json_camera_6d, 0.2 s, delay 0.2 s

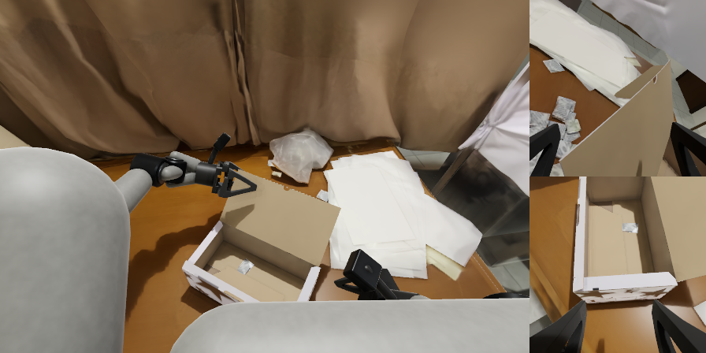R 125 215 462, -66 16 73, 52 -60 60, 52. L -36 16 667, 97 20 16, 12 19 -97, 90. Base. Camera 667, -1 -70 -72
{"right": {"position": [0.125, 0.215, 0.462], "rotation": [-0.537, -0.782, -0.317, 0.522, -0.603, 0.604], "gripper": 0.052}, "left": {"position": [-0.036, 0.016, 0.667], "rotation": [0.224, -0.961, -0.160, 0.123, 0.191, -0.974], "gripper": 0.090}, "base": [0.000, 0.000, 0.000]}

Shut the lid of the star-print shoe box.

{"right": {"position": [0.125, 0.206, 0.463], "rotation": [-0.535, -0.773, -0.341, 0.517, -0.618, 0.592], "gripper": 0.053}, "left": {"position": [-0.037, 0.016, 0.667], "rotation": [0.224, -0.962, -0.160, 0.124, 0.190, -0.974], "gripper": 0.090}, "base": [0.000, 0.000, 0.001]}
